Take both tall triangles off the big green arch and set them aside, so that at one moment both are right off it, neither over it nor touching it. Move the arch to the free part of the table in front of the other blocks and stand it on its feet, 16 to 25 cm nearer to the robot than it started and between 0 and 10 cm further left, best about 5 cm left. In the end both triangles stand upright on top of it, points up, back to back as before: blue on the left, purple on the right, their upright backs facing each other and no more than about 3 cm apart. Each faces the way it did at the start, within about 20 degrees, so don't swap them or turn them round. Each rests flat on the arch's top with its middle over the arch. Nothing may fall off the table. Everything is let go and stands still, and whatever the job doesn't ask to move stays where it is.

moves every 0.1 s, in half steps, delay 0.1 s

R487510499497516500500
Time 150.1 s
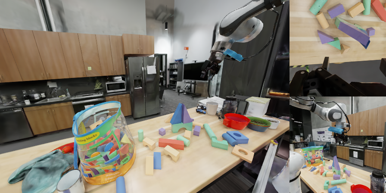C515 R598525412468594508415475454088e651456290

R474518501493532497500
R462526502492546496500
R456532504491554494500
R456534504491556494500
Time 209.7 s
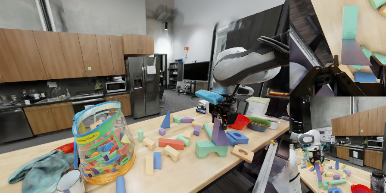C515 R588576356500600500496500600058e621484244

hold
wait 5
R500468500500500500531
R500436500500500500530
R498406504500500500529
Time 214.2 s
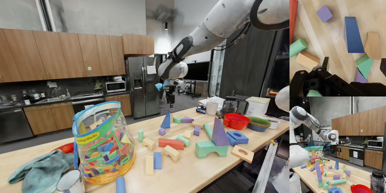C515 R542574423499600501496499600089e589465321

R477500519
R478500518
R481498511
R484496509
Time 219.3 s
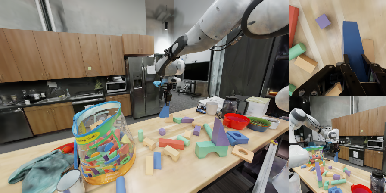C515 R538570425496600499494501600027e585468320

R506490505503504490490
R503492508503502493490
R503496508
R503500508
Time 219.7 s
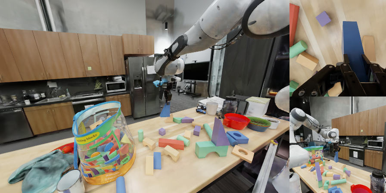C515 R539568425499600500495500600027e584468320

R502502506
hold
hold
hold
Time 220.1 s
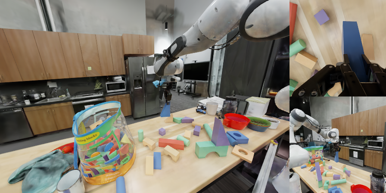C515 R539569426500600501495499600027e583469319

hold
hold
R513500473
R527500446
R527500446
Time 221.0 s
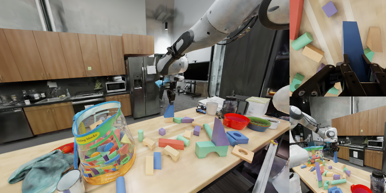C515 R545566418504600501496499600027e588465312

R532520415497498510490
R537524414499498506490
R545524406
R534526424
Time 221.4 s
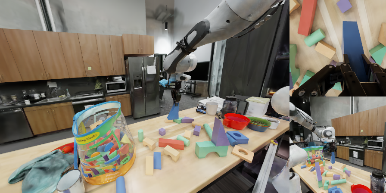C515 R550565407501600500496500600027e595460303

R535526425
R542524425
R551522417
R547520432
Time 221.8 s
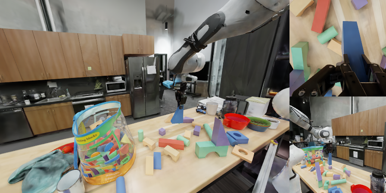C515 R554566396500600498497502600027e600459294

R551518427
R555516419
R562516408
R554514424
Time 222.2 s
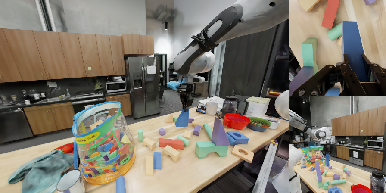C515 R559567386500600499497501600027e602462282

R555514423
R558516419
R563518410
R556518427
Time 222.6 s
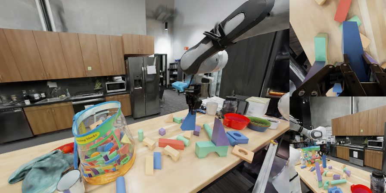C515 R564566375500600499497501600027e605467269

R557516425
R557516425
R557518425
R548518441
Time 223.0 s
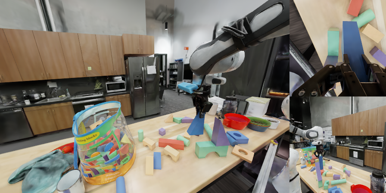C515 R570566365501600499496501600027e611473257

R544528451
R538536460
R535540463
R529536472
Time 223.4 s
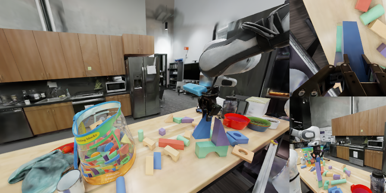C515 R574567359501600501496499600027e617479249

R525538480
R519538486
R517540490
R517542493e494512492
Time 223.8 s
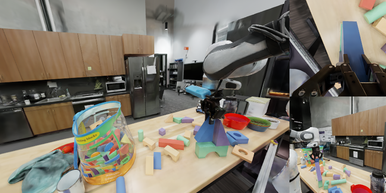C515 R576570356500600500496500600027e619481246

R514542495e491510491
R514544499
R517538503
R519532506
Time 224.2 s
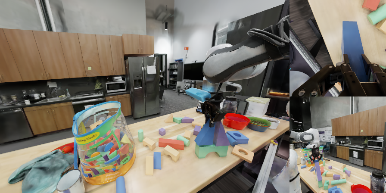C515 R575572354500600499496501600027e618481246

R517528507
R517524507
R517524507
R516520506
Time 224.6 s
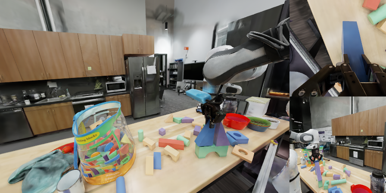C515 R576574355500600500496500600027e618481246

R511514505
R505506504
hold
hold
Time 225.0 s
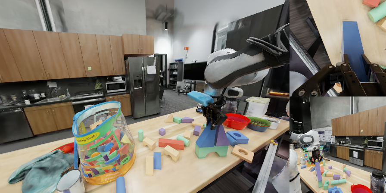C515 R578577355500600500495500600027e618482246

hold
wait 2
R499498498498502501531
R499498498498502501531
R499498498498502501531
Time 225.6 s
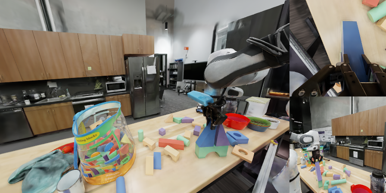C515 R578576356500600501496499600031e618482246

R499498498498502501522
R499498498498500501513
hold
hold
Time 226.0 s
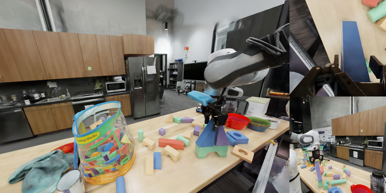C515 R578576356500600501496499600058e618482246

hold
hold
hold
hold
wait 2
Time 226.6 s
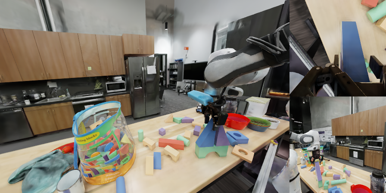C515 R578576356499600501496499600058e618482246

R498480497499500498531
R499458498499500498531
R500424500500500497529
R505400504502500496519
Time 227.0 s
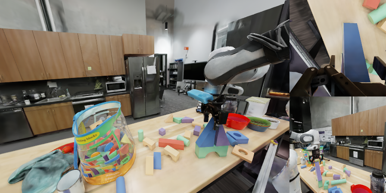C515 R577573355498600499496501600074e618482245

R508384504504502495510
R509378506504502495500
R511390505504504495500
R511402505504506495500
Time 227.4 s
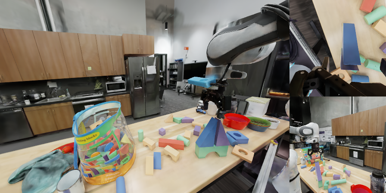C515 R576557355497600498494501600089e619485243

R511438505503506493500
R511466505503506493500
R511488505501506492500
R514496505501506492500
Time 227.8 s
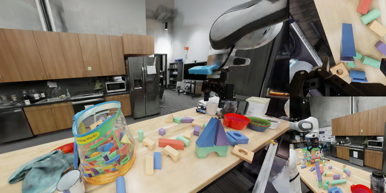C515 R576548355496600499493501600089e619485243

R514498505501506492500
R511498505503506493500
R508498504501506494500
R504500502
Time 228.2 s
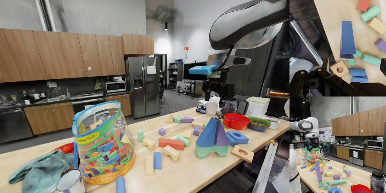C515 R577547355498600500495500600089e619485243

hold
hold
hold
hold
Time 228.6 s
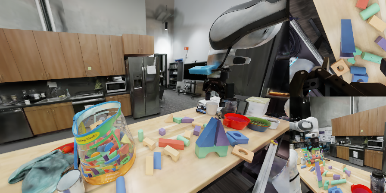C515 R578547355500600500496500600089e618485243

hold
hold
hold
hold
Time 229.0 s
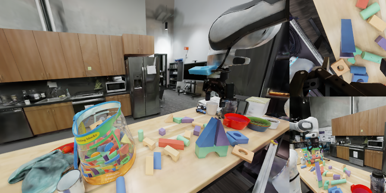C515 R578547355500600500496500600089e618485243

hold
hold
hold
hold
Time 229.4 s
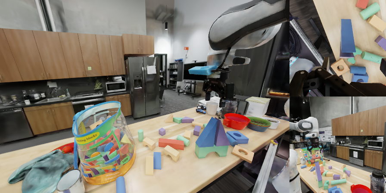C515 R578547355500600500496500600089e618485243

hold
hold
hold
hold
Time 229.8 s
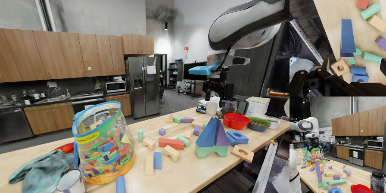C515 R577548355500600500496500600089e618485243

hold
hold
hold
hold
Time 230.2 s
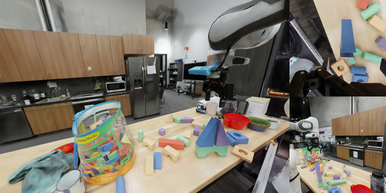C515 R577548355500600500496500600089e618485243

done
